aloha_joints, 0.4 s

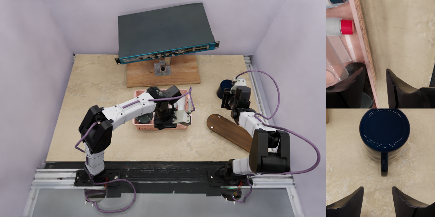R joints -5 80 38 7 0 0, 373 -335 86, 80 -7 -60, -8 -100 1, 42. L joints -51 108 90 -61 10 43, 227 10 106, -4 -25 -97, -99 11 1, 33. Camera -160 17 970, 48 -1 -88, 0 -100 1
[-0.897, 1.879, 1.563, -1.066, 0.171, 0.756, 0.38, -0.087, 1.403, 0.660, 0.121, -0.003, -0.008, 0.47]

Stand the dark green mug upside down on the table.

[-0.782, 1.744, 1.510, -1.100, 0.211, 0.631, 0.38, 0.088, 1.367, 0.781, -0.120, -0.002, -0.068, 0.47]
